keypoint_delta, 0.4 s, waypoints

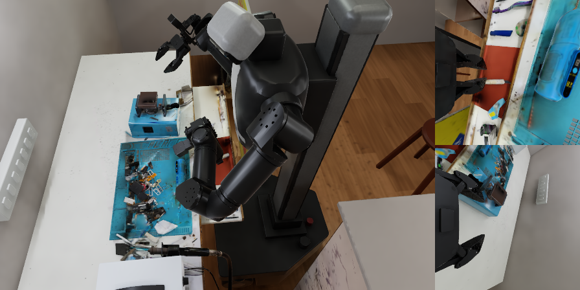R -262 902 1138, -72 57 -39, -47 0 88, 92. L 8 1106 780, 29 95 12, -34 -2 94, 23. Camera 1107, 0 79 61, 100 0 0

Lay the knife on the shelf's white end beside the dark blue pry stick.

L488507530506499498507497508
